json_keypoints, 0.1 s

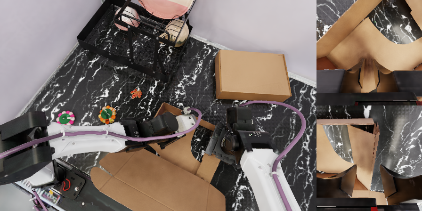R 310 -158 53, 16 2 -99, 3 -100 -1, 58. L 312 11 20, 51 -44 -74, -66 -75 0, 22. Camera 146 -20 750, 31 17 -94, 45 -89 -1
{"right": {"points": [290.9, -160.2, 171.3, 309.0, -119.3, 53.3, 311.2, -197.3, 52.4]}, "left": {"points": [251.0, 63.6, 109.3, 297.9, -5.0, 20.3, 325.3, 26.4, 20.2]}}

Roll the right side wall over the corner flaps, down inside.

{"right": {"points": [293.6, -159.5, 154.5, 310.5, -120.9, 35.6, 311.6, -199.0, 36.0]}, "left": {"points": [251.0, 63.6, 109.3, 297.8, -5.1, 20.3, 325.3, 26.5, 20.3]}}
